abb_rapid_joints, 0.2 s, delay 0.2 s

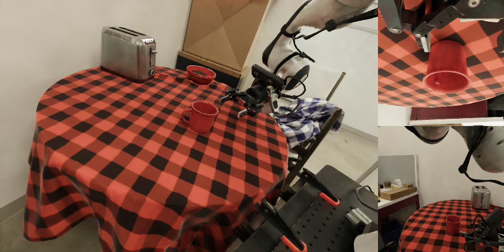R joints -23 52 -17 -98 63 81 17, 501 -106 76, 7 96 -28, -100 6 -5, 88. Camera 168 407 345, 59 -60 -54, -59 -77 22
MoveAbsJ [-22.7,52.3,-16.5,-98.0,62.9,81.1,17.4], vmax, fine, tool0;
g_MoveTo 87.8;

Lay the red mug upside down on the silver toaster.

MoveAbsJ [-23.2,53.9,-15.0,-97.6,65.5,80.3,20.4], vmax, fine, tool0;
